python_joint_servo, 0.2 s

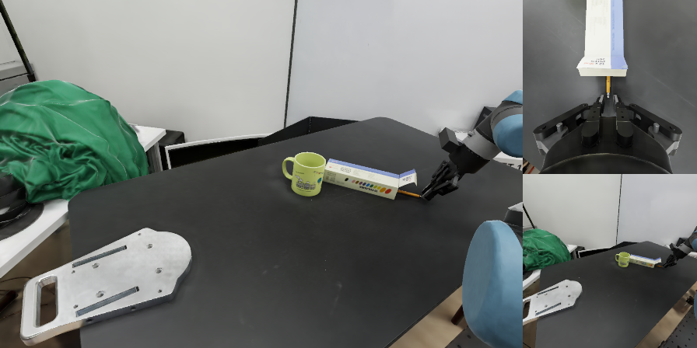R joints -244 -58 117 -146 -69 -99, 423 -366 27, 29 20 -93, 56 -83 0, 18. Camera 144 380 475, 70 -47 -54, -53 -85 4
arm.servo_j([-4.261, -1.008, 2.043, -2.547, -1.209, -1.720])
arm.gripper.move(0.018)

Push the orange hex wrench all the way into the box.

arm.servo_j([-4.281, -1.010, 2.050, -2.542, -1.183, -1.743])
